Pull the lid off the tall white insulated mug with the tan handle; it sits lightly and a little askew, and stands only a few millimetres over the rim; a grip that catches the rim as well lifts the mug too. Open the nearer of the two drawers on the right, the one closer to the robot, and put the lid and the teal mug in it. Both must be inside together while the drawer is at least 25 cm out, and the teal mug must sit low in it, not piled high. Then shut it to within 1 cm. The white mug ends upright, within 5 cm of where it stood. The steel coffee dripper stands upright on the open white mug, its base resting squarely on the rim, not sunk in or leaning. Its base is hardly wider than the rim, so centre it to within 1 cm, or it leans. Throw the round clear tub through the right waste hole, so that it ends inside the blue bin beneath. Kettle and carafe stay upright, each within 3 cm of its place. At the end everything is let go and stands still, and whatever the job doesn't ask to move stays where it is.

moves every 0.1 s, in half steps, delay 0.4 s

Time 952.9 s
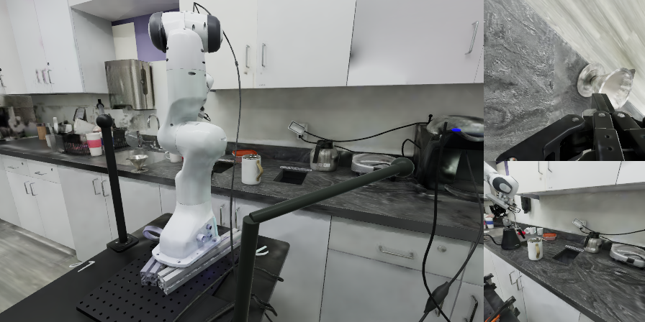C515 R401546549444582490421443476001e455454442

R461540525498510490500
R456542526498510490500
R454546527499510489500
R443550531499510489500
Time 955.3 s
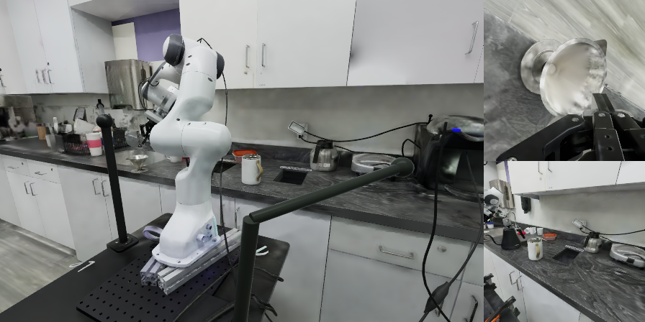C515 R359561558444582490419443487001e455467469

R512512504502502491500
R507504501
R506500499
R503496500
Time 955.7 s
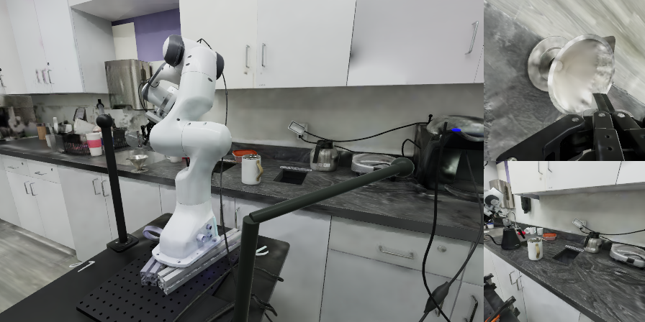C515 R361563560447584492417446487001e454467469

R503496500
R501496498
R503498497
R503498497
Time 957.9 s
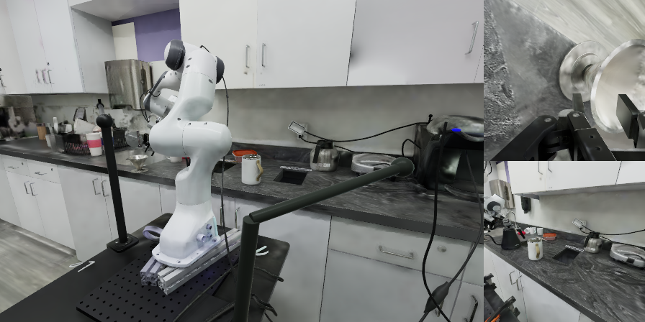C515 R364577559449586491415449490035e454470473

R482530509505498504500
R482530509
R484528510
R487522510
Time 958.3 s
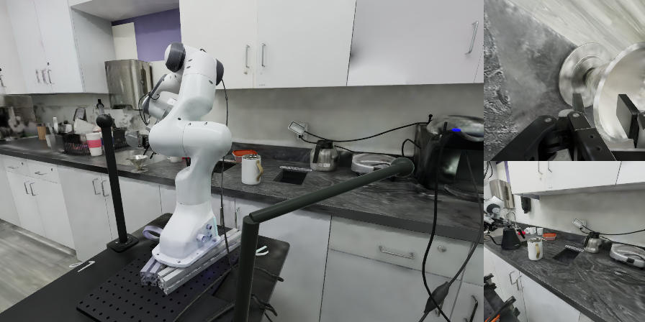C515 R362580559449586491415449490035e453472475

R488516511
R491514511
R493512512
R493512512
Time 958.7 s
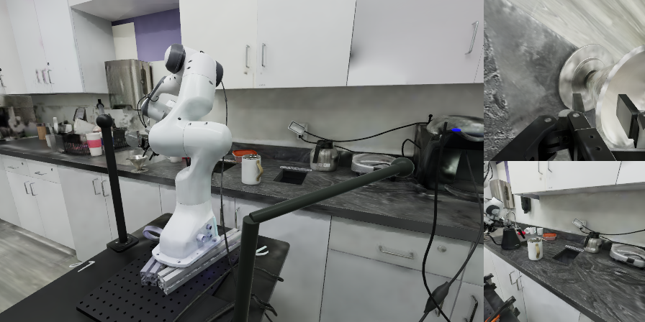C515 R361582558449586491415449489035e453473476

R492510509
R492508506
R493502505
R495498503
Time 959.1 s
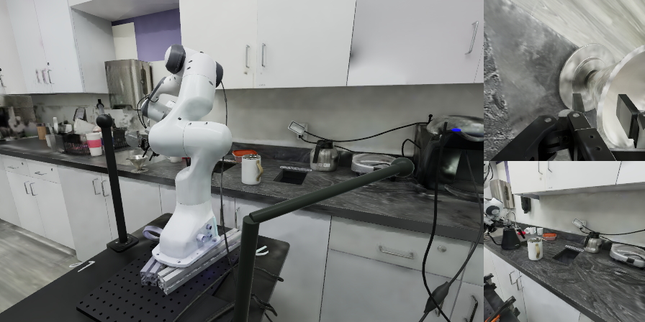C515 R361583559449586492415448489035e453473476

R497496503
R499496502
hold
hold
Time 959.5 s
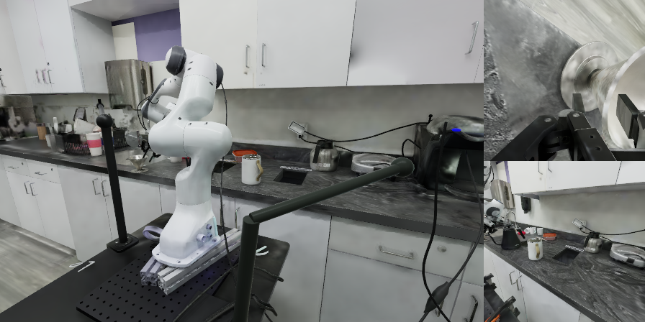C515 R360584560448585493416448488035e453474477

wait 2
R500498497500500500465
R500498497500500500465
R500498497500500500468
R500500497500500500478
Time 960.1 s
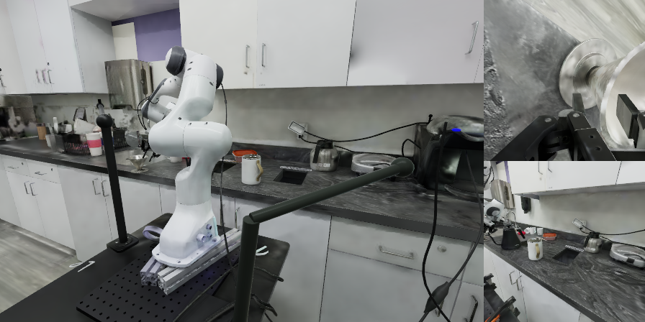C515 R360584560448585493416448488035e453474477

R501500498498500499488
R501500498498500499493
R501500498498500499493
R501500498498500499493
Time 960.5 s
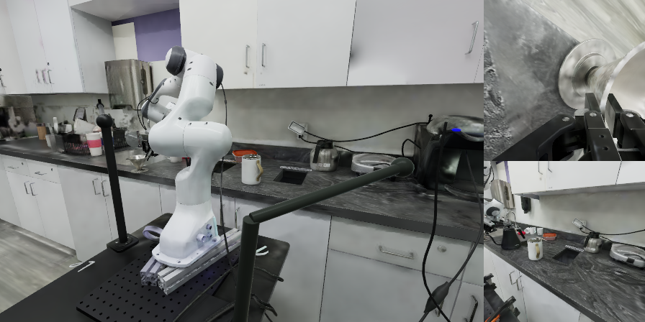C515 R360584560448585493416448488008e453474477

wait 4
R508470496
R514442496
R534400489500502500493
R555366483500506500493
R581354470500512500493
R598356456500516500493
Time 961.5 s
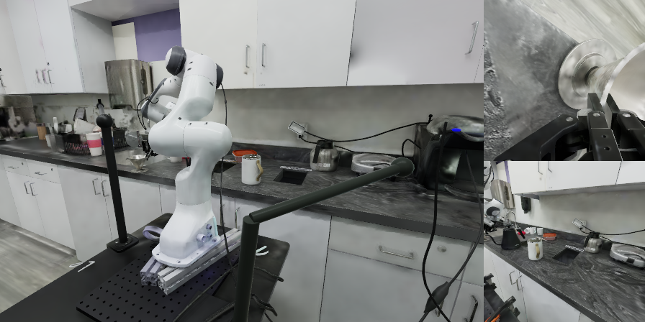C515 R360583560448585492416448488008e454473476

R612370442501518498493
R620382432503518497493
R624390431503520497493
R625394432504520498493
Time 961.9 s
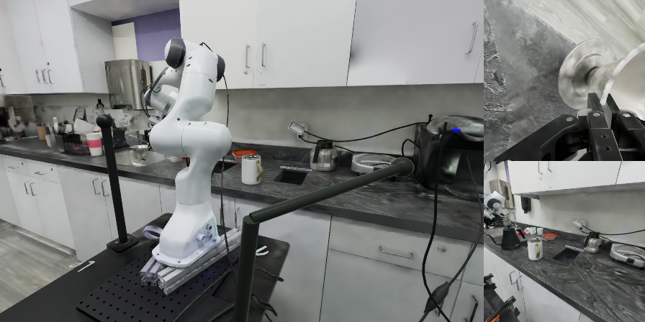C515 R367563560447585493416447491008e455466466

R628400434505520497493
R633406438507520498493
R624426443507520498493
R612442452507518501493
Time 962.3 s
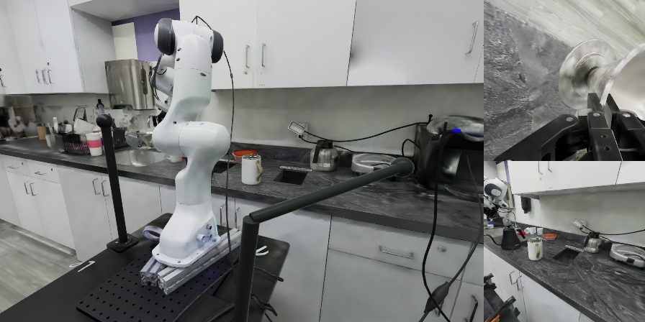C515 R383545554447585496415447499008e453456447

R601458456507516501493
R572474466506512502493
R571482470506510505493
R575484471506510505493
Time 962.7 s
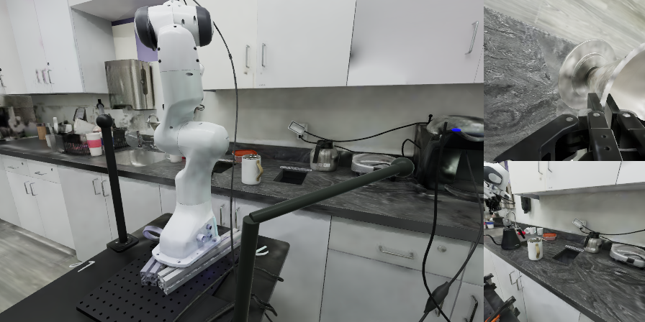C515 R401532547449586501414449507008e448452430

R586484470506512505493
R571486476506510505493
R571490476506510505493
R574494475506510505493
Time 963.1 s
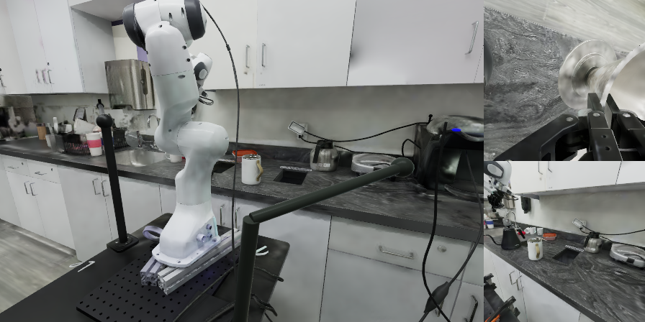C515 R413528543450587504414450511008e445452422

R586498474506512505493
R572498479507510504493
R574498475507510504493
R577500475507510504493
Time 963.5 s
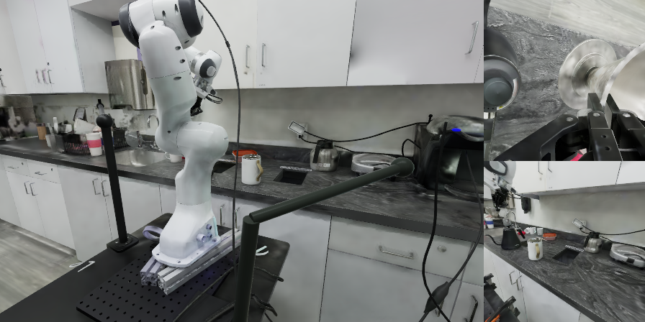C515 R425527540450587506415450516008e444452418

R588500471506510502493
R574500475506508502493
R577502475507508501493
R581504473506508499493
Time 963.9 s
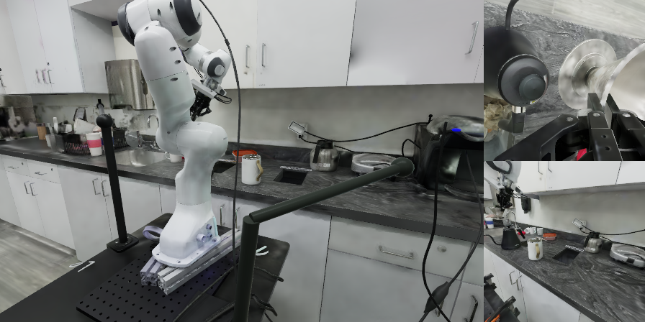C515 R436526538450586509416449520008e444452416

R591504471506508499493
R576504474504508498493
R577506472506508499493
R579508469504508498493
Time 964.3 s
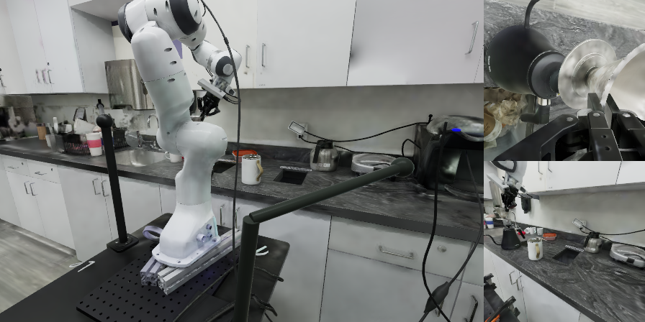C515 R448526536449585512418448524008e444452415

R589510467505508497493
R572508471506506499493
R572510469506506499493
R575514465506508499493
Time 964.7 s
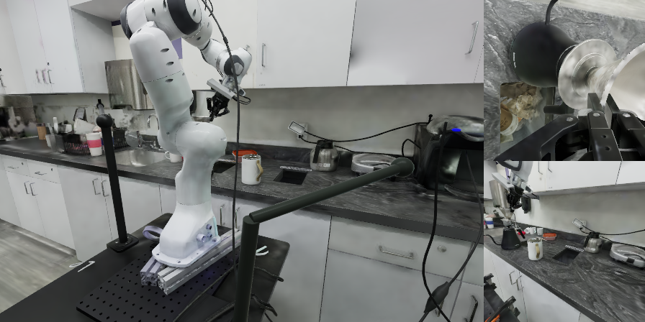C515 R460527533450585515420448528008e444452415

R584520463504508498493
R569516469506506499493
R569520466506506499493
R572524466506508499493
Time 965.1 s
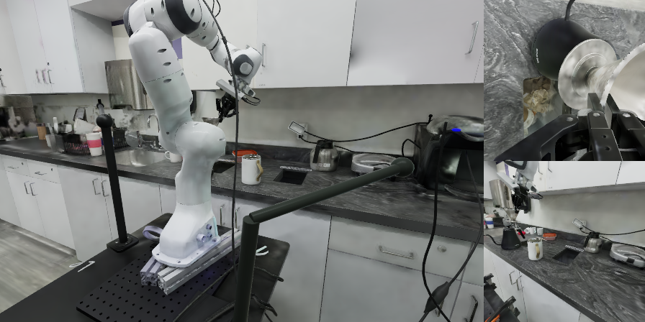C515 R471528529451585517421448532008e445452414

R581530460504508498493
R567526469504506498493e513498497
R569528469506506499493e517498501
R572530471506508499493
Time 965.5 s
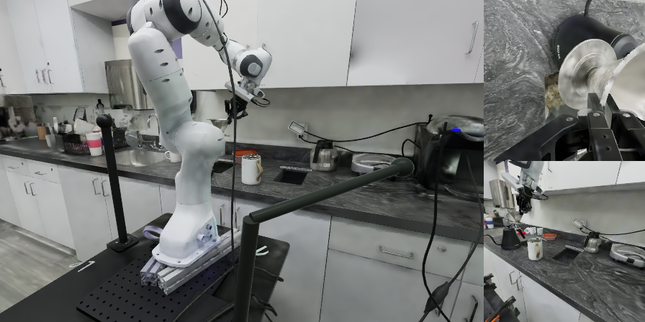C515 R482530524452585520422448536008e446452414

R579536469506508499493
R567532478504506498493
R571532476505508497493
R572532479505508497493
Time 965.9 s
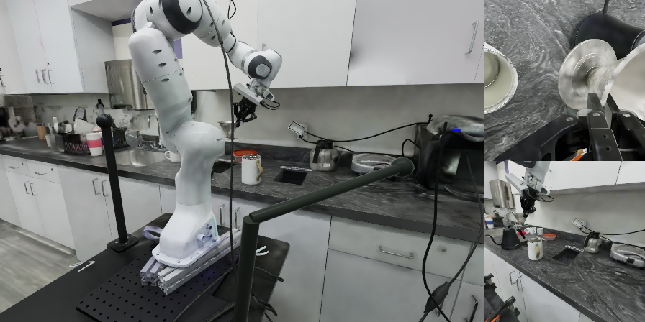C515 R493533518453585522424448539008e448451415

R572530479507508495493
R568528480507506495493
R555524486507504495493
R547520490507504495493
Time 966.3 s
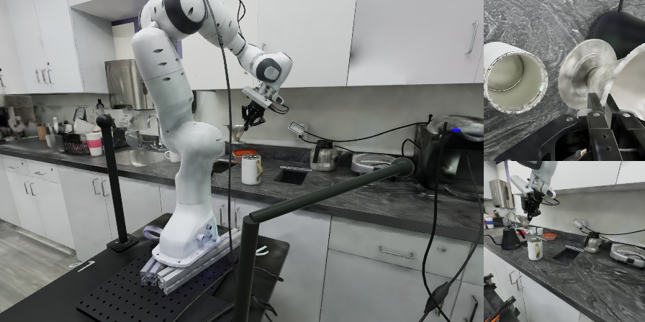C515 R502537514453585523426448543008e451451416

R541516494507504495493
R538514495507502495493
R537512496507502495493
R534512497507502495493
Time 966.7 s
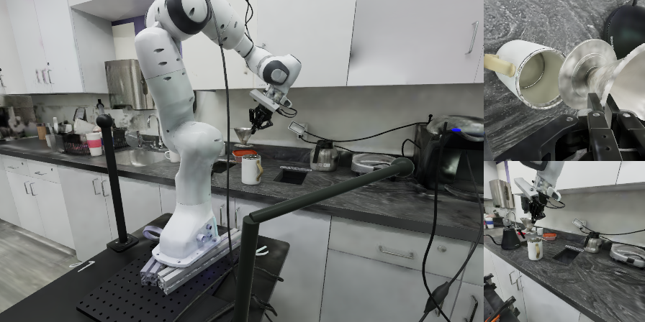C515 R509540510453585525428447545008e453451417

R535512498507502495493
R535512498507502495493
R531510500505500494493
R527508502505500494493
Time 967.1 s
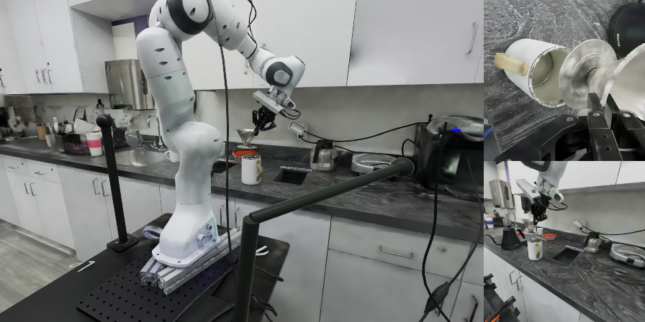C515 R512541509454585526429447546008e454451418

R522506505505500494493
R521504506507500495493
R519504505505500497493
R519504505505500497493
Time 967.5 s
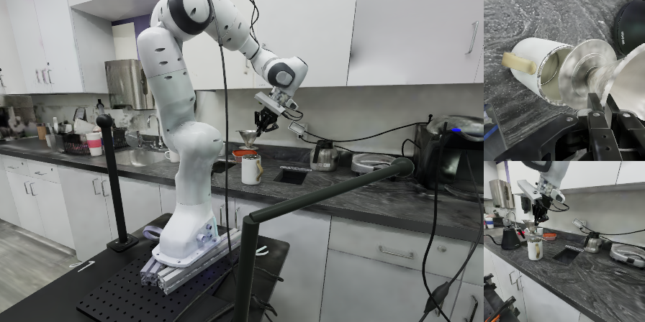C515 R514542507454585526429447547008e455451418

R516502505
R511502506
R503500505
R499498504
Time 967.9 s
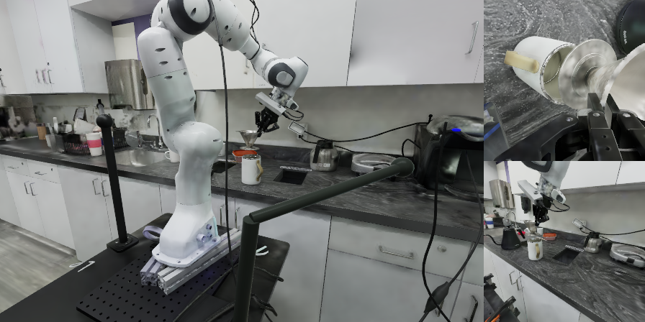C515 R516542507455585527429448547008e455451418

R496498505
R496496505
R496498505
R496498505
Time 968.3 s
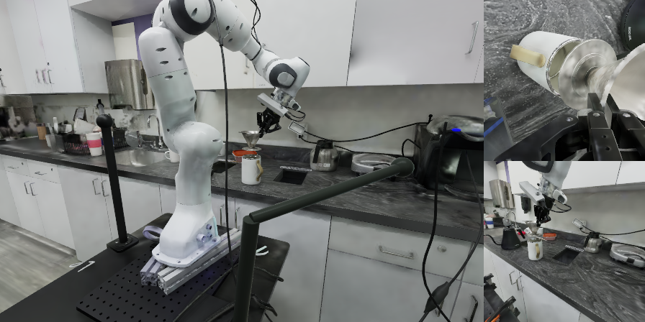C515 R517543508456586527428448546008e456451419

R496498505
R496498502
hold
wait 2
R497516500500500497493
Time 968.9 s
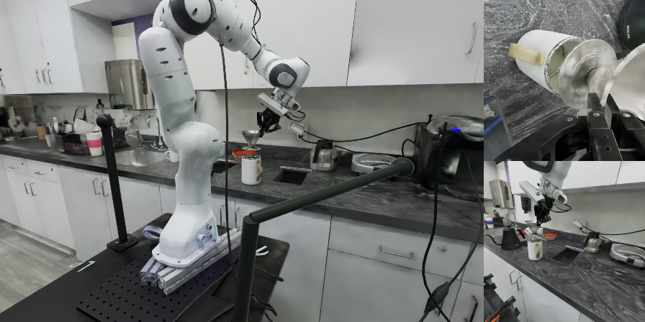C515 R517543508456585528428447546008e456451419

R496528502
R496530502
R496536499
R496534499500500497493
R496532499
R496526499
R496524499
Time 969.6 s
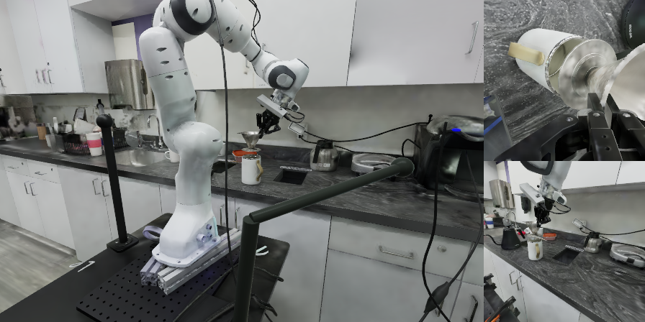C515 R517545509456585528428448546008e456451419

R497524497
R497526497
R497528497
R496522499
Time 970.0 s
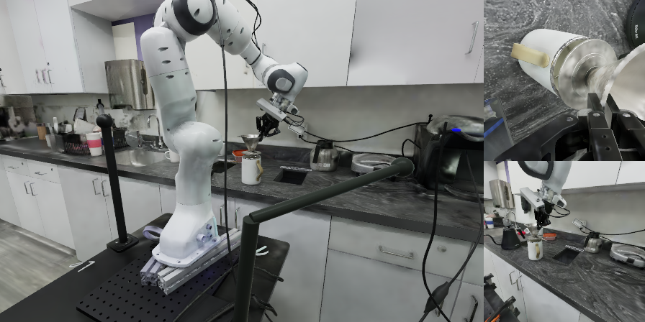C515 R517548509457586528427449546008e457451420

R496516499
R496512499
R496508499
R494508498
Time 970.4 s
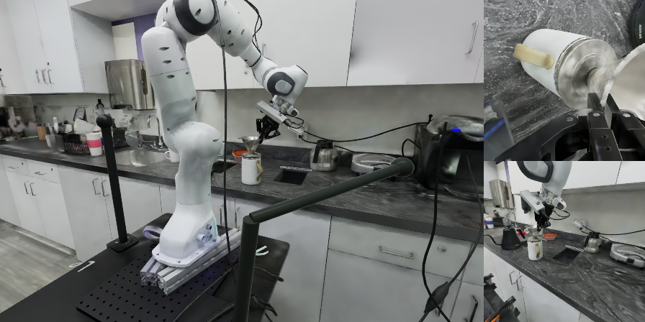C515 R517551509457586528427449546008e457451421

R494508498
R496504499
R495504496
R495504496
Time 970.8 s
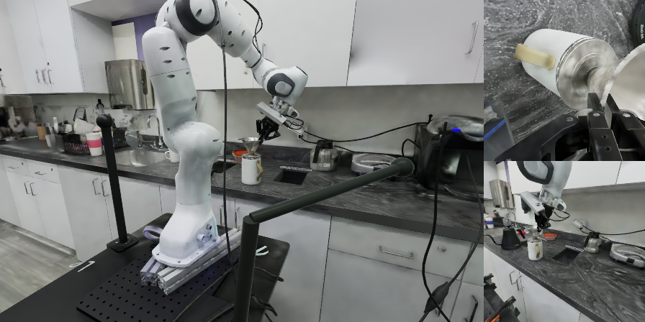C515 R517552509457586528427449546008e458451421

R495504496
R497504497
R497504497
R497504497
R500504497
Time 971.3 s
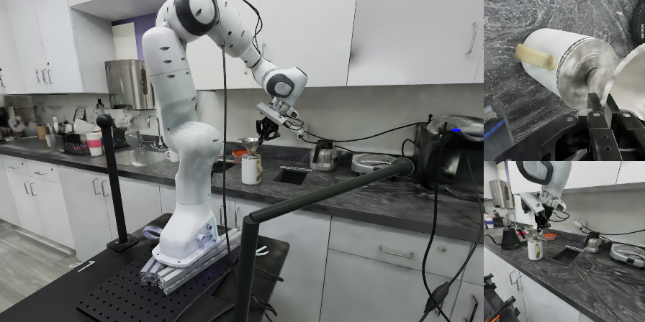C515 R517552509457586528427449546008e457451421

R500504497
R500504497
R500504497
R500504497
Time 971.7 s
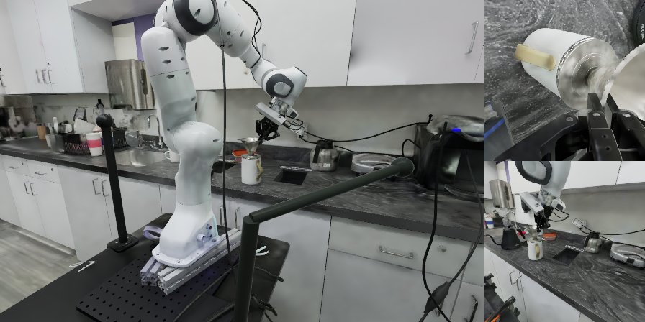C515 R516552509458586528427449546008e457451420

R500504497
R500504497
hold
R500502497500500500540
R500502497500500500540
R501500498500500500540
R507490504501500498540
R520468501503500497540
R527452496503500497540
R536434488503500497540
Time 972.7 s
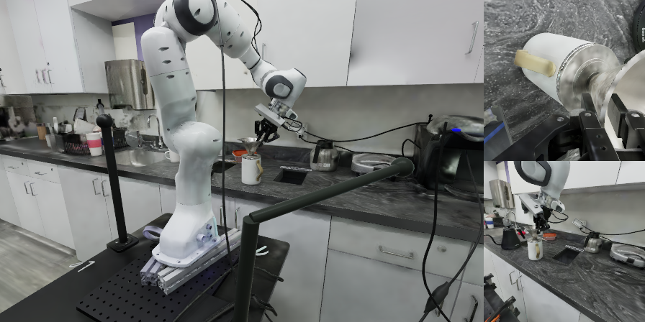C515 R515554508456586527428449546029e457451420

R536422478500498500531
R534412471499498502522
R534410468497498500512
R532416470
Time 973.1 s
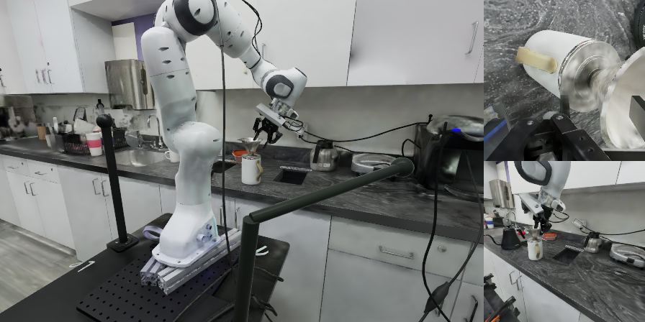C515 R518551508458586529427449546067e457451420

R528424472
R519444477
R511462480
R503476484495500503500
